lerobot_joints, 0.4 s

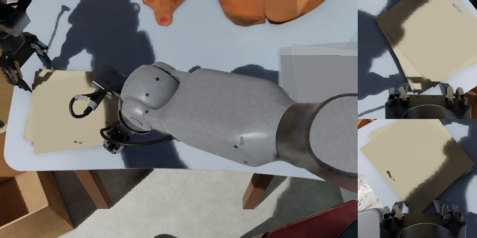R joints 40 92 -95 82 104 -38 -4, 437 197 13, 6 33 -94, 98 -20 -1, 64. L joints 128 42 -55 -68 -42 -18 56, 497 412 14, -4 -22 -97, -98 19 0, 63. Camera 119 -50 934, 39 14 -91, 34 -94 0
{"right_j1.pos": 40.1, "right_j2.pos": 91.6, "right_j3.pos": -95.1, "right_j4.pos": 82.3, "right_j5.pos": 103.7, "right_j6.pos": -37.9, "right_j7.pos": -3.7, "right_grip.pos": 72, "left_j1.pos": 128.4, "left_j2.pos": 41.7, "left_j3.pos": -55.0, "left_j4.pos": -68.3, "left_j5.pos": -42.3, "left_j6.pos": -17.7, "left_j7.pos": 56.1, "left_grip.pos": 72}

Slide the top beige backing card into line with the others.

{"right_j1.pos": 39.7, "right_j2.pos": 91.6, "right_j3.pos": -94.5, "right_j4.pos": 81.7, "right_j5.pos": 101.7, "right_j6.pos": -38.9, "right_j7.pos": -4.9, "right_grip.pos": 59, "left_j1.pos": 128.5, "left_j2.pos": 41.6, "left_j3.pos": -55.0, "left_j4.pos": -68.1, "left_j5.pos": -42.3, "left_j6.pos": -17.9, "left_j7.pos": 56.0, "left_grip.pos": 59}
